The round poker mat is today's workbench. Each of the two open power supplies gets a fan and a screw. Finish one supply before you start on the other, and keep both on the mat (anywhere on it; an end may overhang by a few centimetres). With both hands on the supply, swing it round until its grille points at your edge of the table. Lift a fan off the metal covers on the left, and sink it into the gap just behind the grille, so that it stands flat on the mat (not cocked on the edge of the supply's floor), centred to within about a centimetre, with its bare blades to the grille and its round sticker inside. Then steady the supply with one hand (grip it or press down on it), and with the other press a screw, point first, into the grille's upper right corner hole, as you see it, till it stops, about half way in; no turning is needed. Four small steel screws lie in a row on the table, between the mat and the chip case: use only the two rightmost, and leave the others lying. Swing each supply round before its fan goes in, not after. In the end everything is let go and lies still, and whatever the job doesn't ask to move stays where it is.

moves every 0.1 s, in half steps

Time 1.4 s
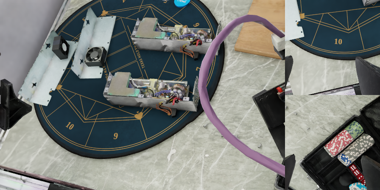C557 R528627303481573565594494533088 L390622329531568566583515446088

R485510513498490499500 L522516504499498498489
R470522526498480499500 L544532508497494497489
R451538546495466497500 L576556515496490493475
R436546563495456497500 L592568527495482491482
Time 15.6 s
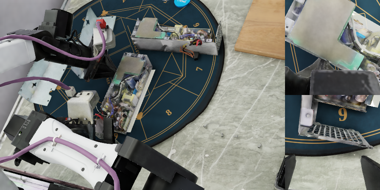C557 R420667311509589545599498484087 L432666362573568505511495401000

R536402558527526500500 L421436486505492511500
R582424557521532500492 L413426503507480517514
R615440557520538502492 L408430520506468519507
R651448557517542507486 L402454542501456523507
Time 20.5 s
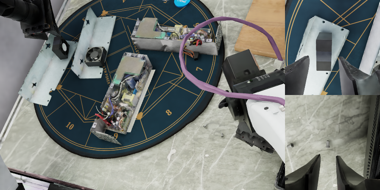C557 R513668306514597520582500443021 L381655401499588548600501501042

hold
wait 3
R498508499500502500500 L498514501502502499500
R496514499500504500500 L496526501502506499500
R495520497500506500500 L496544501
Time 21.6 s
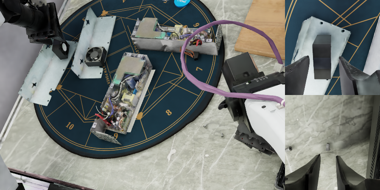C557 R513671306514597519581500441021 L381661401500588548600501498042

R495520497 L495538504
R497518497 L497534503
R497518497 L496534501
R499516496 L496528499
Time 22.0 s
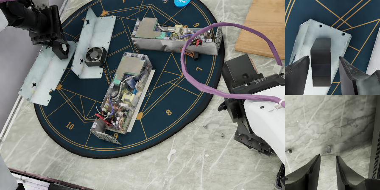C557 R513672306514597519581500441021 L381664402500588548600501498042

R499518496 L496524499
R499520496 L496520499
R499520496 L497518497
R498516494 L495518497
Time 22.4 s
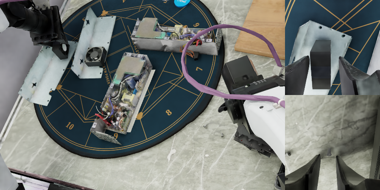C557 R513673306514597519581500441021 L381665402500587549600501498042

R499512496 L496518495
R499510496 L496514495
R498510494 L498508499
R498510494
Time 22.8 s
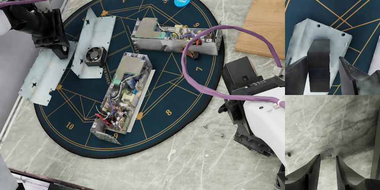C557 R513674306514597519581500441021 L381667401501588548600500498042

R499508496 L497498503
R499506498
R499506496
R499506496
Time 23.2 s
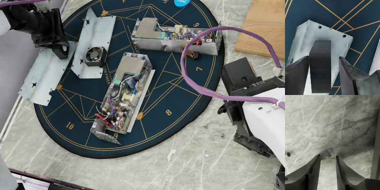C557 R512674306515597519581499441021 L381667402501587549600500498042

R499506496
R499506498
R499506496
R499506496
R499506498
R499506498
R499506496
R499498498 L498500499498500501470
R499490498 L498500499498500501470
R504486499 L498500499498500501478
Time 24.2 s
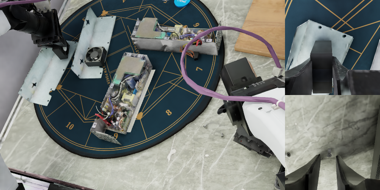C557 R513674306515597519581499441021 L381667402501587549600500498023

R511480501 L498500499500498500489
R509488502 L496486495500498500489
R509494502 L496474493500500500489
R506498505 L496460478500494500490
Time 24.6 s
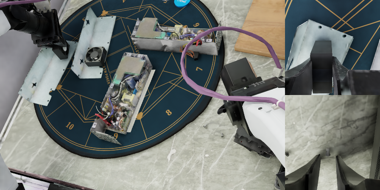C557 R513674306515597518581499441021 L381667401501588548600500498024

R506504505 L496446468500490500490
R506502505 L499446448500480500490
R505502503 L501446433502470501490
R507502502 L503450420506460500490
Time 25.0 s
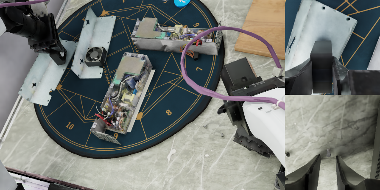C557 R513674306515597519581499441021 L380666395499589545600500503024

R507502502 L505452419509452502490
R507502502 L512458417511446501490
R505502503 L514460423513442502490
R505502503 L510464451515452502490
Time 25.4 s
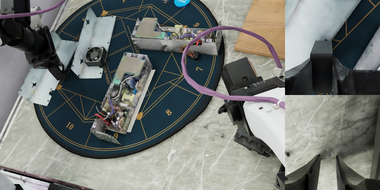C557 R513674306514597519580500441021 L382664379488591540597502525024

R505502503 L511466453516450504490
R505502503 L515470445514446504490
R505502503 L524478426512440505490
R505502503 L533476421512436505490
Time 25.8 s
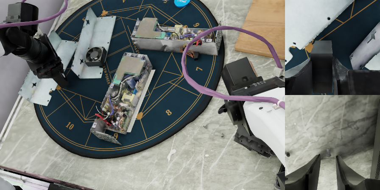C557 R513674306514597519580500441021 L385663371478590539589502545024

R505502503 L532478428512436505490
R505502503 L527482431510436505490
R505502503 L512486448508450506490
R505502503 L508486450506454506490
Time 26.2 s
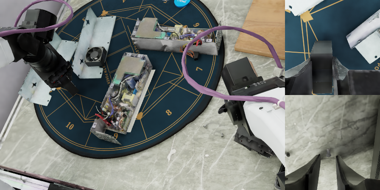C557 R513674306514597519580500441021 L392663363470589534576501565024

R505502503 L505484455506458506490
R505502503 L504484459506464506490
R505502503 L505486461506468506490
R505502503 L500488466508472506490
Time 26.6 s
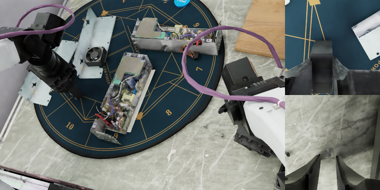C557 R513674306514597519580500441021 L395663358465589529566501575024

R504502501 L499490469507474508490
R505502503 L496490472507480508490
R505502503 L493494477505486509490
R505502503 L488500483505488509490
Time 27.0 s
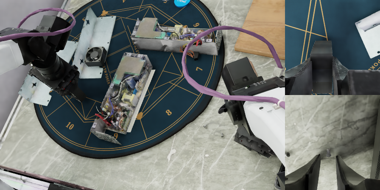C557 R513674306514597519580500441021 L396664356463589527560500580024

R504502501 L487504483505490509490
R505502503 L488508483505492509490
R505502503 L490504486505494509490
R505502503 L491498492505496509490
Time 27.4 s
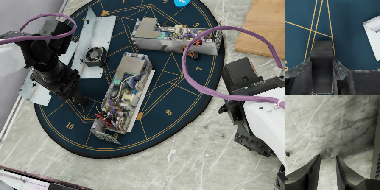C557 R513674306514597519580500441021 L396666354462589525558502581024

R505502503 L493494498507496508490
R505502503 L493492498507498508490
R505502503 L493492496507498508490
R505502503 L491492497507498508490
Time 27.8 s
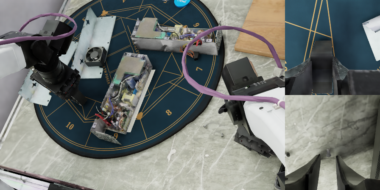C557 R513674306514597519580500441021 L396666354461589526558502581024

R504502501 L493494496504498507490
R505502503 L493492498506498505490
R504502501 L496490501
R505502503 L498492499
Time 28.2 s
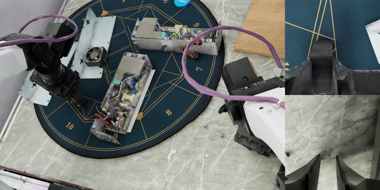C557 R513674306514597519580500441021 L395666354458587527557502582024

R505502503 L500492500
R505502503
R504502501
R505502503
R505502503
R505502503
R504492501 L502510499
R504480501 L502516499
